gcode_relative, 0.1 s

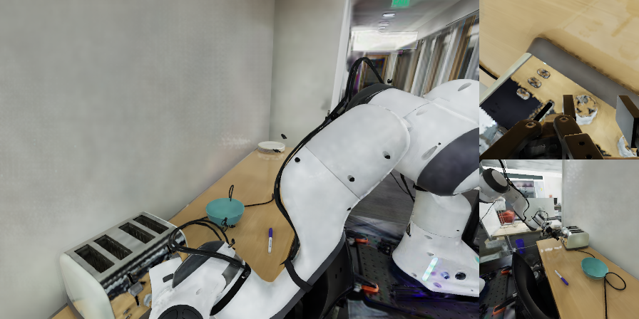R 626 313 82, 47 -60 -65, 15 78 -61, 37. Camera 317 685 621, 32 -88 -34, -94 -34 0

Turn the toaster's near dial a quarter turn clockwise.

G91 G1 X1.2 Y-0.5 Z-1.0 A0.0 B0.0 C0.0 S37.8
